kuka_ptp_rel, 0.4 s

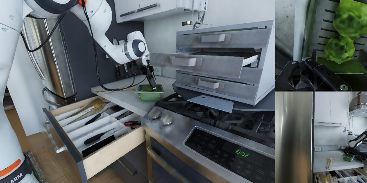R joints -4 25 8 -103 -23 139 60, 702 7 52, 21 -20 -96, 66 75 -1, 75. Camera 60 -500 339, 66 67 -33, 69 -72 -7

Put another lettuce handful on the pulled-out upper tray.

PTP_REL {A1 -0.07, A2 0.07, A3 0.01, A4 0.06, A5 0.01, A6 0.01, A7 -0.07}
GRIP(74.7)
